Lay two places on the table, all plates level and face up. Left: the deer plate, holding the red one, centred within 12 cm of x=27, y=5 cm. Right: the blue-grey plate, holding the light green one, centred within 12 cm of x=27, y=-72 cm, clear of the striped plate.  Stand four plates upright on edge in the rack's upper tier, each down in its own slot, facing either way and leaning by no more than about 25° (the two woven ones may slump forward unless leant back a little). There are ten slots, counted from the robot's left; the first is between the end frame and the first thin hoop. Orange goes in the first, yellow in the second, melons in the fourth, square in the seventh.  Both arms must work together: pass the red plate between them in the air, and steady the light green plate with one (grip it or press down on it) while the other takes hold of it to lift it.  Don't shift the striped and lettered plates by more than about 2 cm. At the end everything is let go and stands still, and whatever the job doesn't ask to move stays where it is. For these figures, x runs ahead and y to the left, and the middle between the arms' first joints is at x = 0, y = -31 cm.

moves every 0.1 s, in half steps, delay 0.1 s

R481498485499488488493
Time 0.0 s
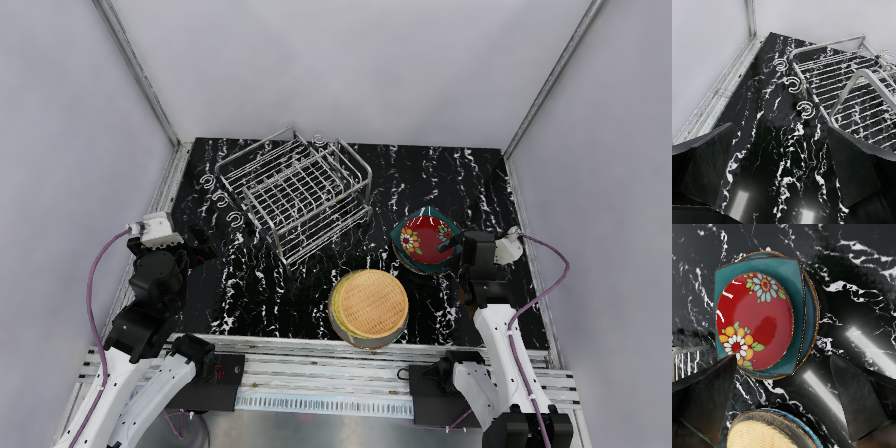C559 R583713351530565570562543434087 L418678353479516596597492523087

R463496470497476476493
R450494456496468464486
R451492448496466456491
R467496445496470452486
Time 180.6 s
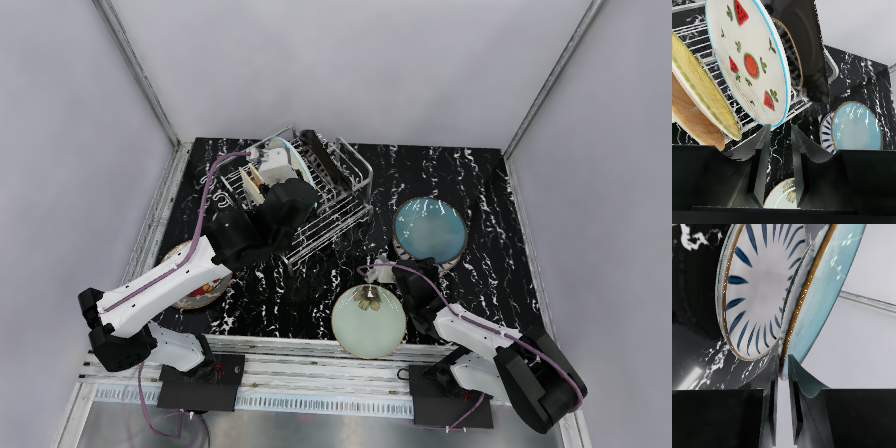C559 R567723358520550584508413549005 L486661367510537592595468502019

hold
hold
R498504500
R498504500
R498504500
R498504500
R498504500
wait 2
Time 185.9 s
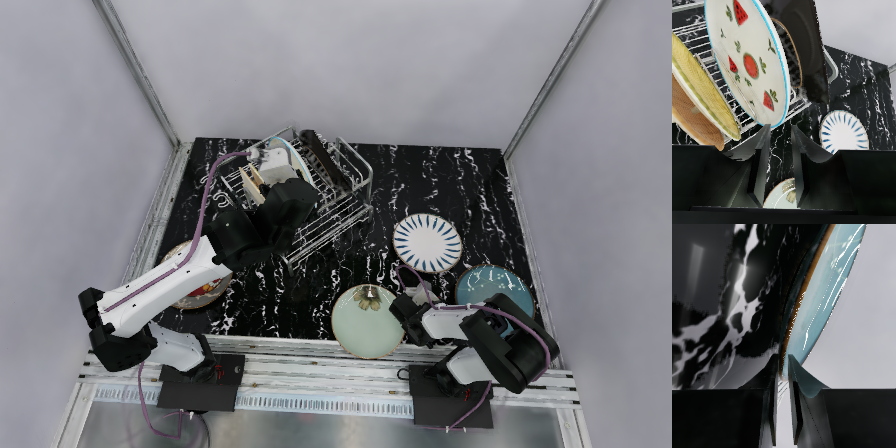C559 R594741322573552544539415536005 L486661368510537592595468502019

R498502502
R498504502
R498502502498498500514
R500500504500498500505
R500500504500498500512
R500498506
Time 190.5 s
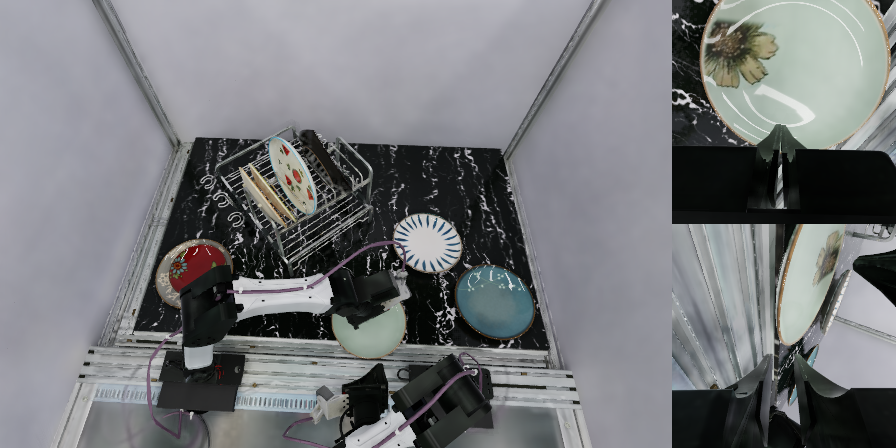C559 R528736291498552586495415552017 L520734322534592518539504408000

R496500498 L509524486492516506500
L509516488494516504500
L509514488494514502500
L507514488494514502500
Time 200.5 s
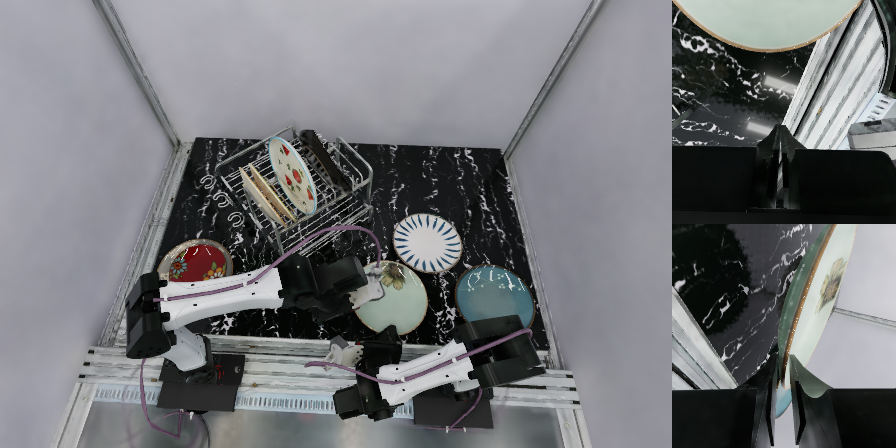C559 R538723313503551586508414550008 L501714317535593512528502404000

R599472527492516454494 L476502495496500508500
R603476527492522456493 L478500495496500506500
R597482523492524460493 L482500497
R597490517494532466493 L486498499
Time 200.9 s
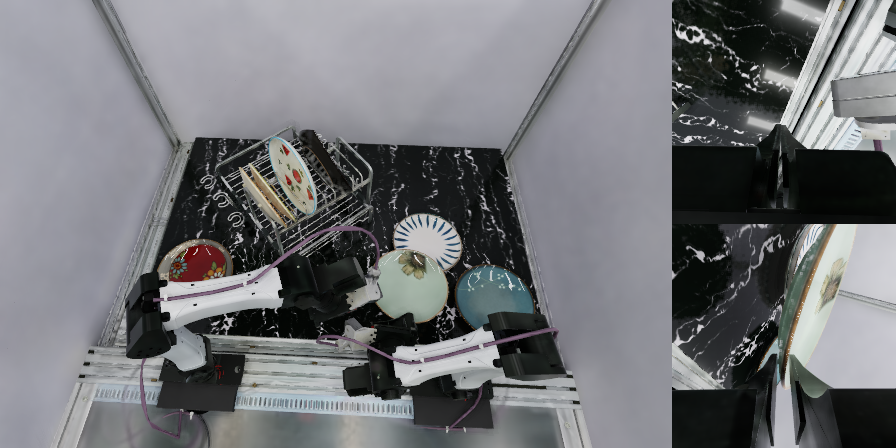C559 R548718319516551585507414550008 L498715317532594510528501404000

R588498508497536474494 L492496498
R584508502503542484494 L498494498
R582514500508548492493 L500494500
R588516500508548498494 L502492500
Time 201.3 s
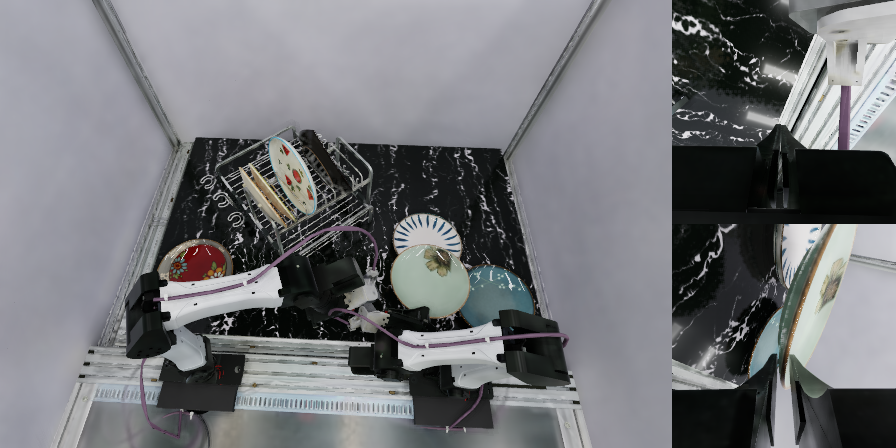C559 R558717322532549581516413547008 L497715316530595509528501404000

R592512502510550502493 L504494500
R604510505508548502494 L504498500
R607508509506546504493 L504500500
R584504508502532498494 L504500502
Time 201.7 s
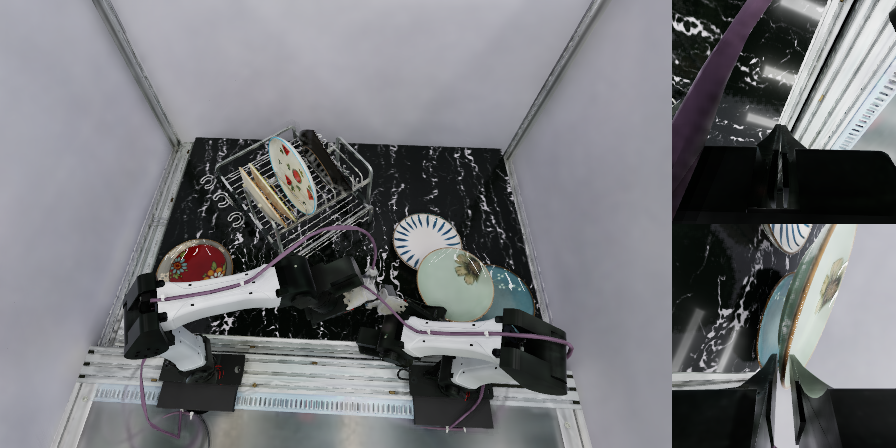C559 R570720323550549571535413535008 L497715316530595510528501404000

R580510508496524490494 L504500502
R576516508491520480494 L502500500
R578522508487518479494 L502500500
R558514503487510479493
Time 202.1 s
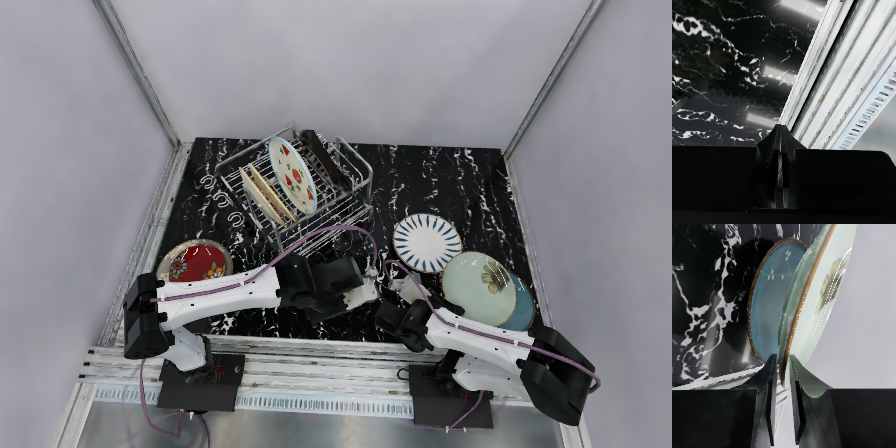C559 R583723323561551560547415524008 L497715316530595510528501404000

R542514504487504481494
R532516506487500481493
R538520502489506480494
R540518498487506479494
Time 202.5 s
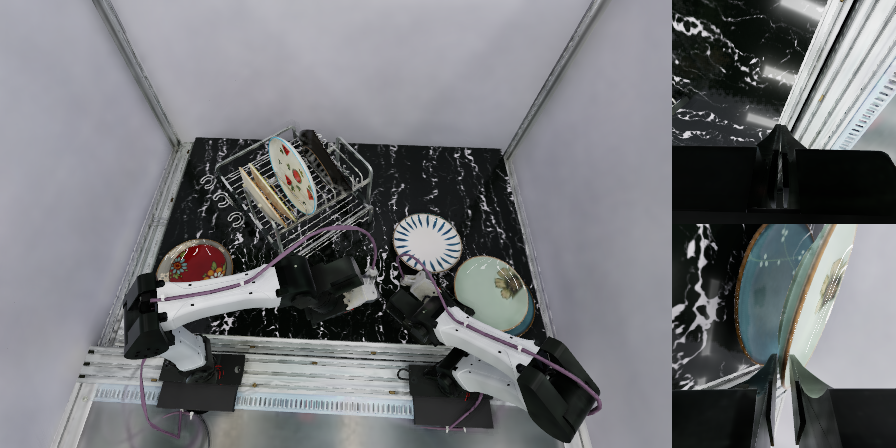C559 R589726323566552554548415523008 L497715316530595510528501404000

R532514500489502480494
R526510503489500480494
R524508501491500482494
R524508501491502482494
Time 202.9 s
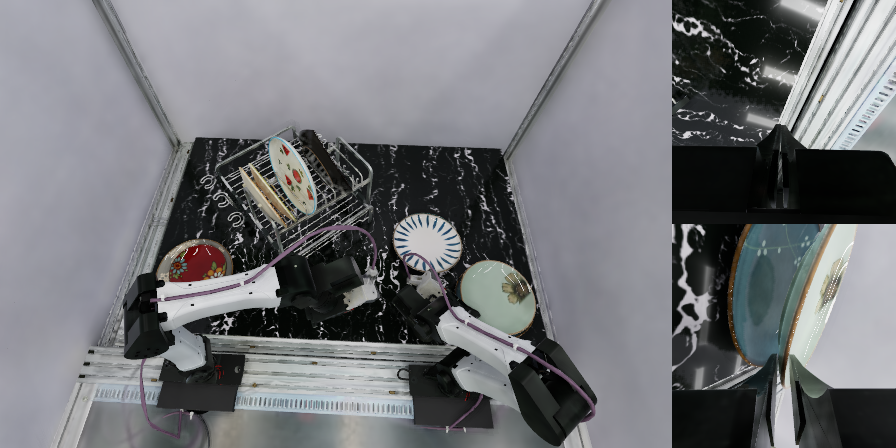C559 R593728323570552549547415524008 L497715316531595510528501404000

R526508499489502482494
R526508497489502482494
R520504497491500484494
R514502497493498484494
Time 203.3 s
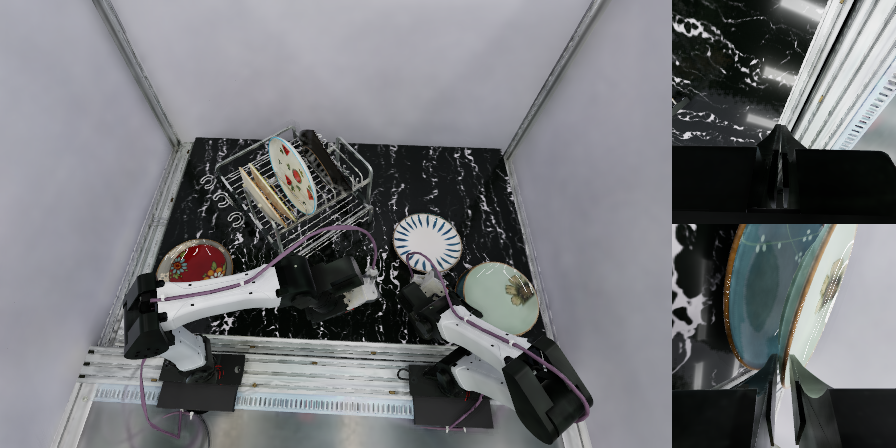C559 R595730323572552546546415524008 L497715316531595510528501404000

R512498499493496484493
R512498497493496484494
R512498497493498486494
R512498495493498486494
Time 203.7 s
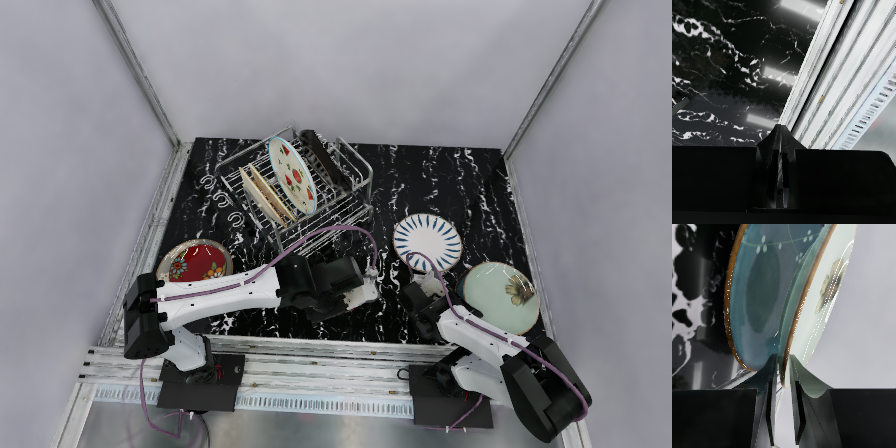C559 R595730323573552546545414524008 L497715316531595510528501404000

R510498496493498488494
R508498498496498490494
R506498500
R502498500
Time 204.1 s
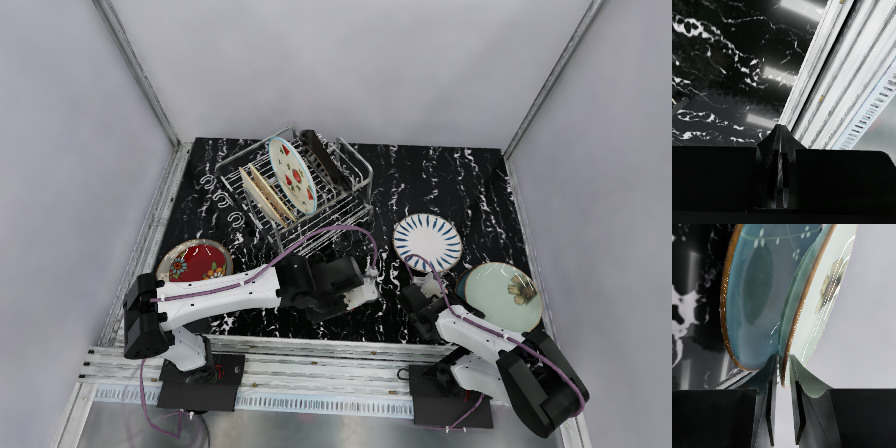C559 R596730323575549545541413527008 L497715316531595510528501404000

hold
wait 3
R500512500498496502494
R498524500496494504494
R498532500496490504494
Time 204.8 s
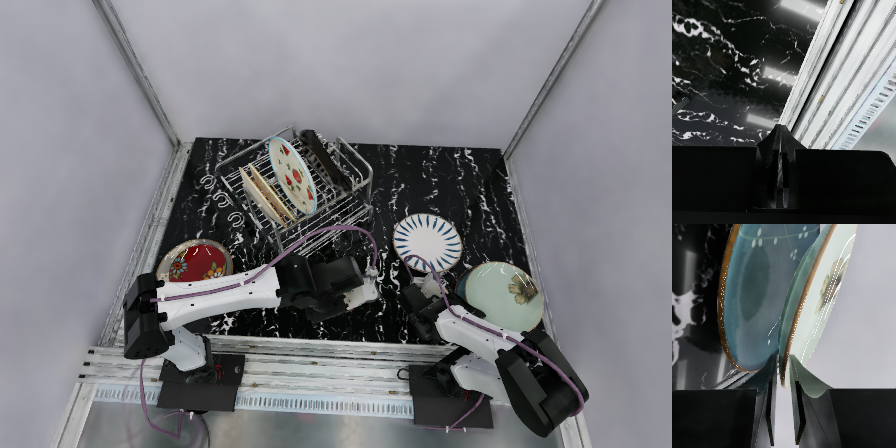C559 R597730323575548545539412528008 L497715316531595510528501404000

R496532504496490506494
R492530506498490508494
R490524508498492510494
R488524509498492510494
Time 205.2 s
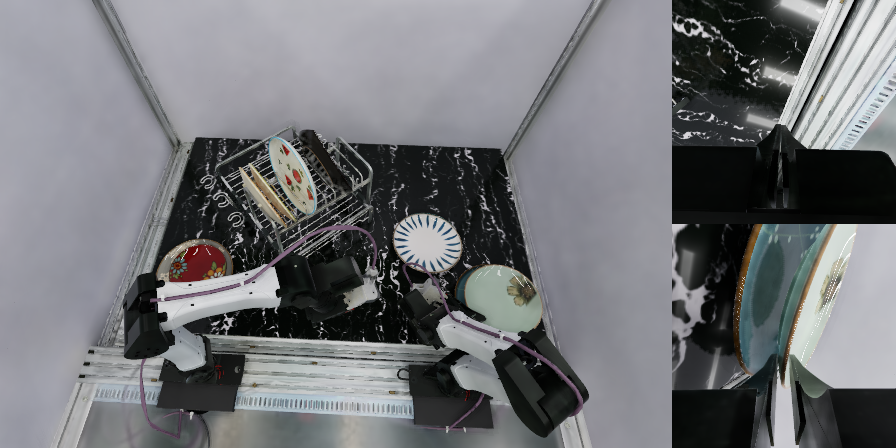C559 R598734322574548547536412532008 L497715316531595510528501404000

R488526509499492512494
R488530507499492512494
R488532507497492512494
R486526509499494514494
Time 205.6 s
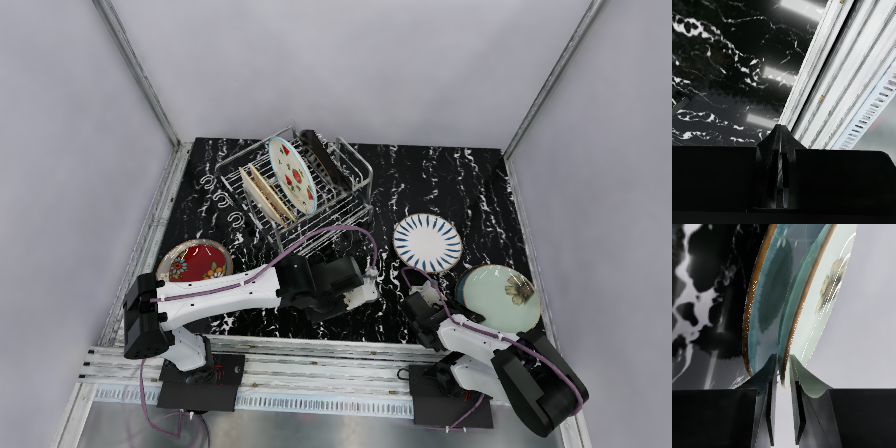C559 R598735322573548549535412533008 L497715316531595510528501404000

R484522509499496514494
R484518507499498514494
R486518505499498514494
R486518505497498514494
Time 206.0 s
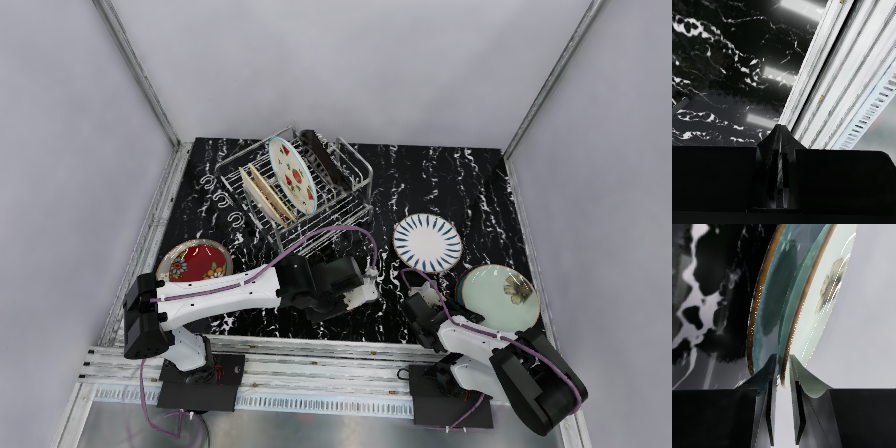C559 R598736323572548550534412534008 L497715316531595510528501404000

R486518505499498514494
R486518505499498514494
R490514504498498510494
R492510502498498508494
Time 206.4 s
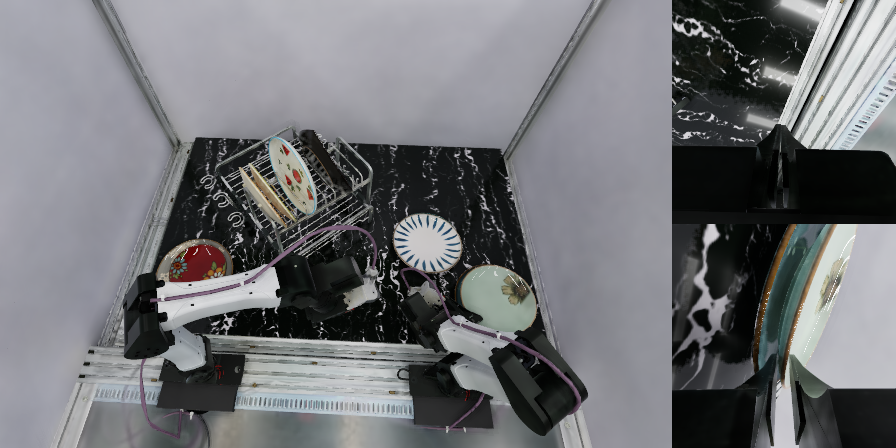C559 R597738323570550550537414534008 L497715316531595510528501404000

R496504500
hold
hold
hold
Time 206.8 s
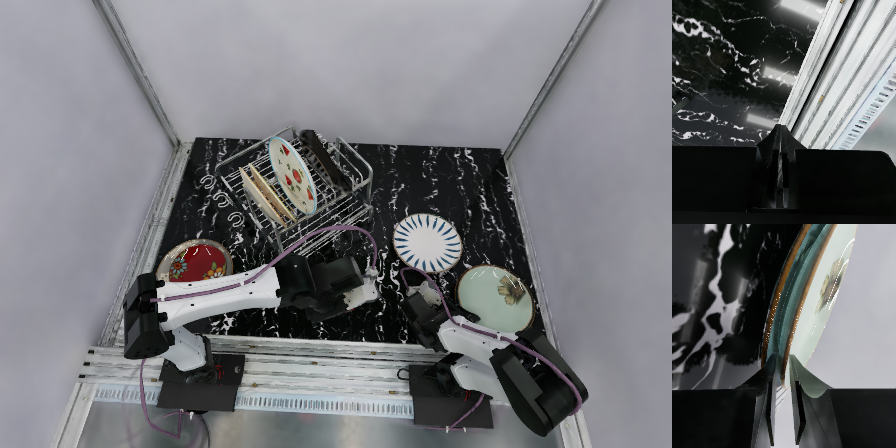C559 R596739323568553550540415535008 L497715316531595510528501404000

R504498498
R504500498
hold
hold
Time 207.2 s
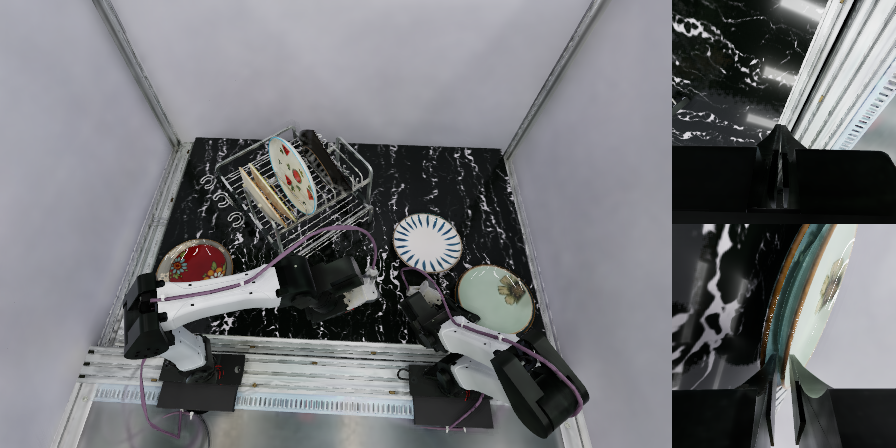C559 R596739323568553550540415535008 L497715316531595510528501404000

hold
hold
R500498500500500498514
R502496500
R502496502500500498509
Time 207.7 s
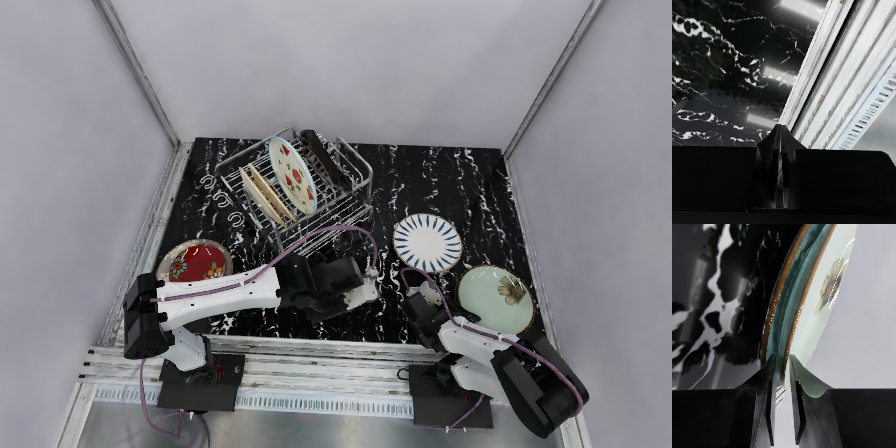C559 R597738323569552551539415535013 L497715316531595510528501404000

hold
R486494491
R471484481
R461466474
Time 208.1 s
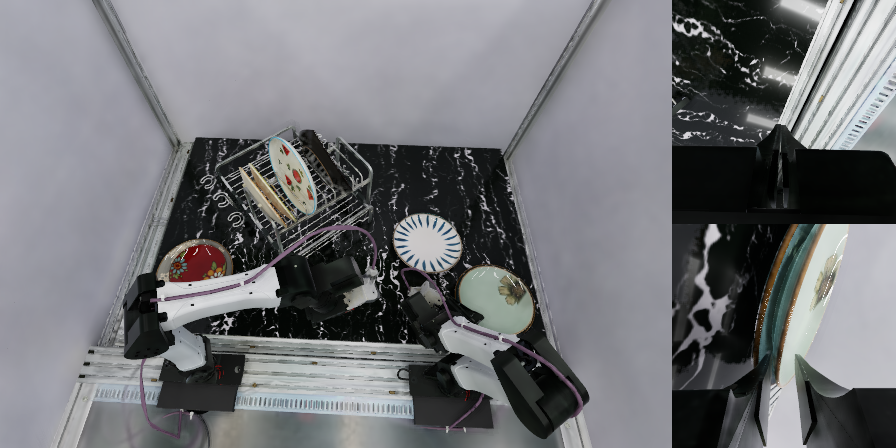C559 R597737323570551550537414535018 L497715316531595510528501404000

R459452470502504506500
R470436459500510504500
R480426449496514502500
R494444454492514498500
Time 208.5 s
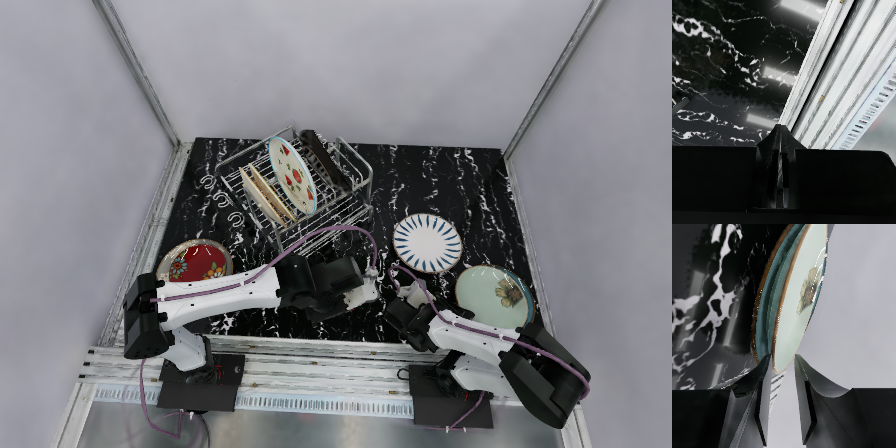C559 R588729322566550556537413534018 L497715316531595510528501404000

R506470458490516500500
R516494461488516501500
R510504467488512503500
R503508474490510504500
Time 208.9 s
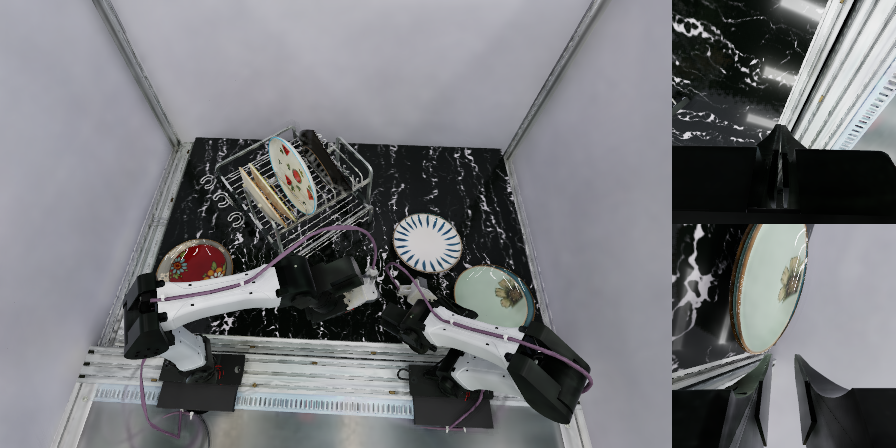C559 R588723320568548555536412532018 L497715316531595510528501404000

R501510478490510506500
R499512480490508506500
R497512484490506506500
R496510490492504506500
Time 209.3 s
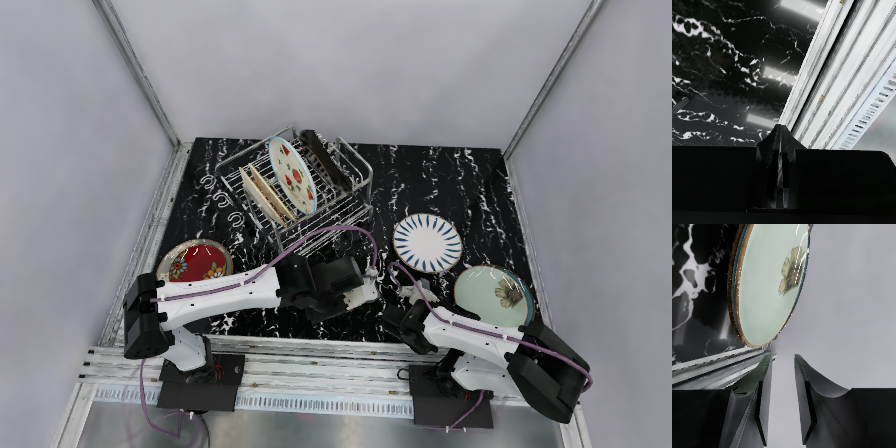C559 R589723318570549552537413532018 L497715316531595510528501404000

R496506494494502504500
R496504498
hold
hold
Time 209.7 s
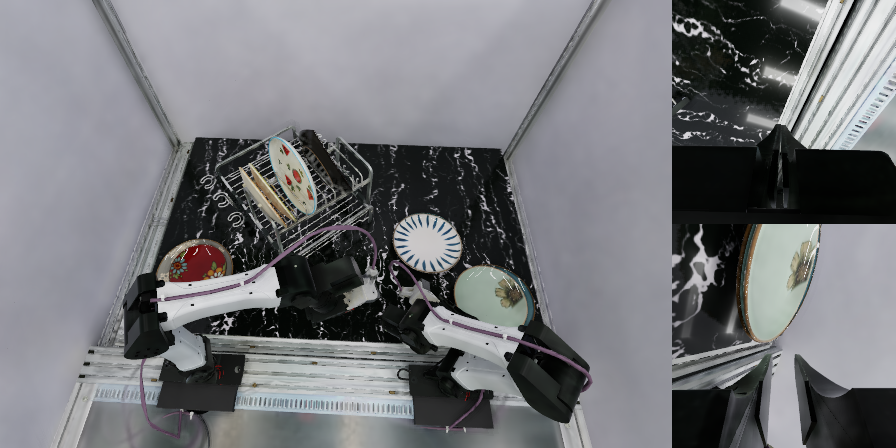C559 R588724317569552549540415534018 L497715316531595510528501404000

hold
hold
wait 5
R500498502502498500528 L500500500500500500540
R500498502502498500528 L500500500500500500540
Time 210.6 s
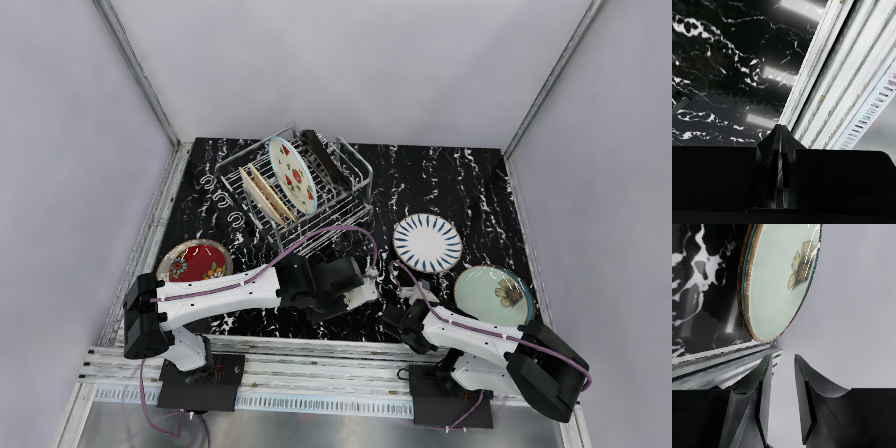C559 R588724317569552549540415534021 L497715316531595510528501404003

R500498502502500500520 L500500500500500500538
L500500502500500500507
hold
hold
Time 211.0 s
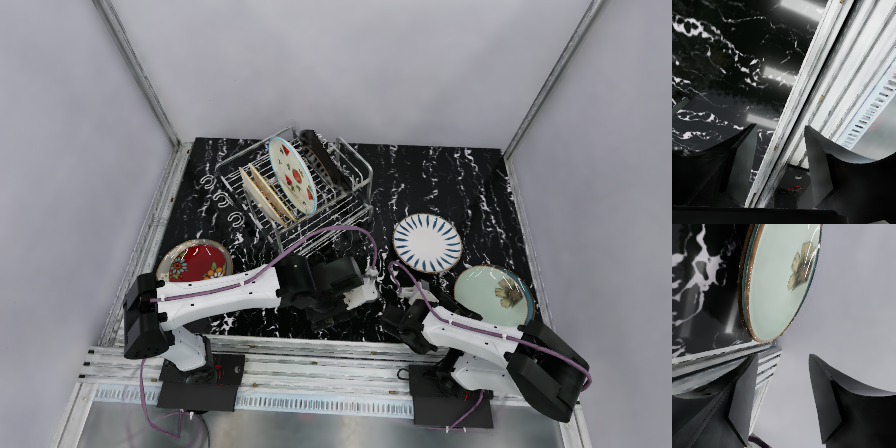C559 R588724317569552550540415535045 L497715316531595510528501404044

hold
hold
hold
hold
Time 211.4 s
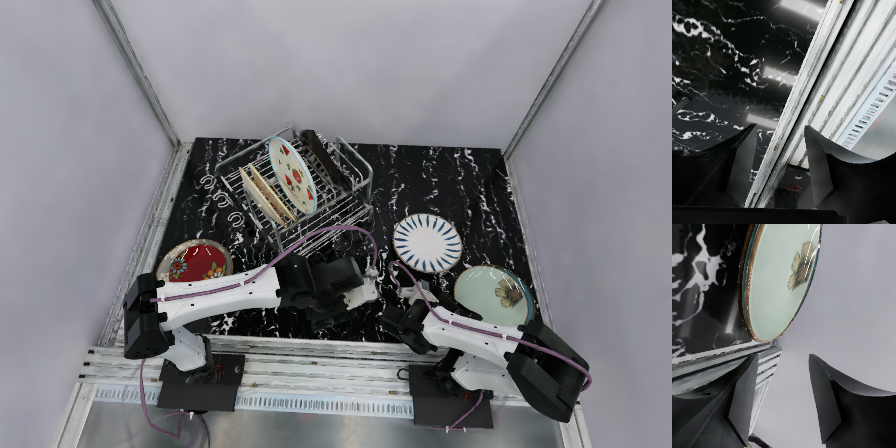C559 R588724317569552550540415535045 L497715316531595510528501404044

hold
hold
hold
hold
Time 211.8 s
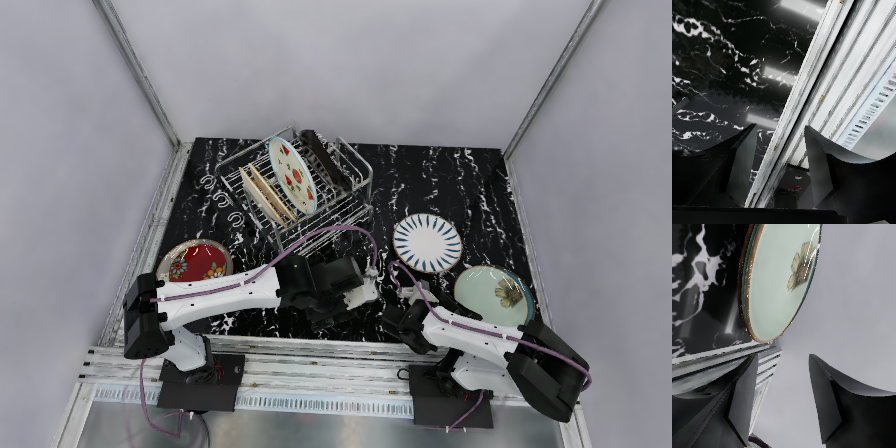C559 R588724317569552550539415535045 L497715316531595510528501404044

hold
hold
hold
hold
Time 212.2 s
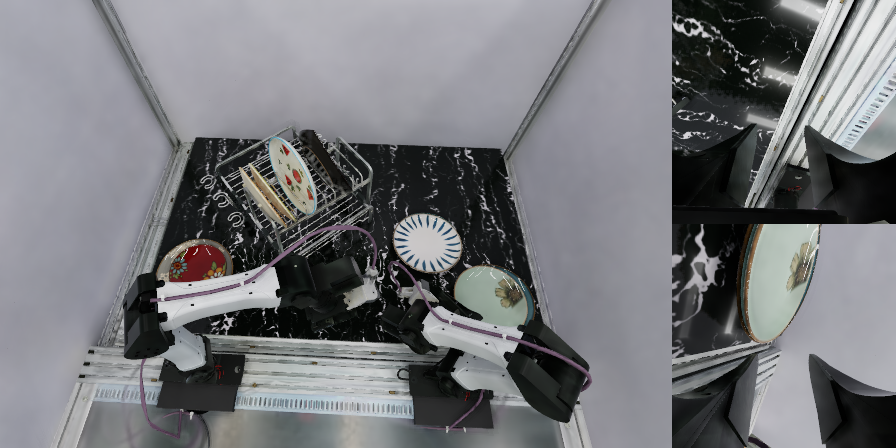C559 R588724317569552550539415534045 L497715316531595510528501404044

done
